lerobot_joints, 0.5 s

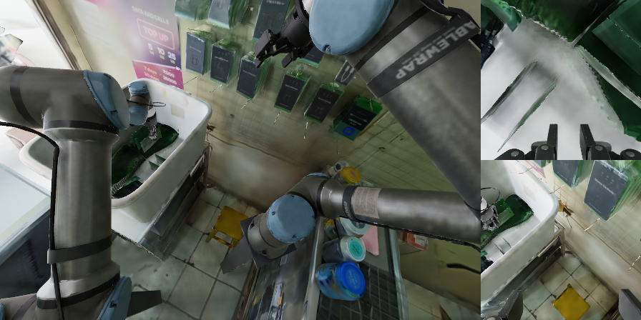R joints -72 -54 -110 -79 84 15, 370 -353 435, 48 3 -88, 2 -100 -2, 88. L joints -102 -151 -71 -49 88 263, 714 18 -151, -1 0 -100, 100 -8 -1, 24. Camera -59 -40 663, 49 -36 -80, -37 -91 19
{"right_j1.pos": -71.7, "right_j2.pos": -53.9, "right_j3.pos": -110.1, "right_j4.pos": -79.4, "right_j5.pos": 84.1, "right_j6.pos": 15.4, "right_grip.pos": 100, "left_j1.pos": -101.5, "left_j2.pos": -150.9, "left_j3.pos": -71.5, "left_j4.pos": -48.6, "left_j5.pos": 88.5, "left_j6.pos": 263.0, "left_grip.pos": 27}

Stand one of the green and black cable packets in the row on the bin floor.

{"right_j1.pos": -71.7, "right_j2.pos": -53.9, "right_j3.pos": -110.1, "right_j4.pos": -79.4, "right_j5.pos": 84.1, "right_j6.pos": 15.4, "right_grip.pos": 100, "left_j1.pos": -100.0, "left_j2.pos": -152.6, "left_j3.pos": -66.1, "left_j4.pos": -52.0, "left_j5.pos": 88.4, "left_j6.pos": 255.1, "left_grip.pos": 27}
